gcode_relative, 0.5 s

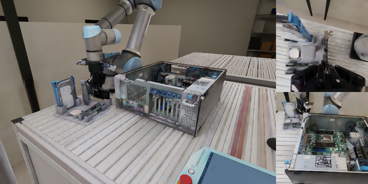R 105 -227 74, -3 4 -100, -15 99 4, 15. Camera 708 -780 388, -50 78 -37, 84 54 0

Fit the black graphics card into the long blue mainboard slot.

G91 G1 X0.2 Y-0.6 Z14.9 A0.0 B0.0 C0.0 S0.6
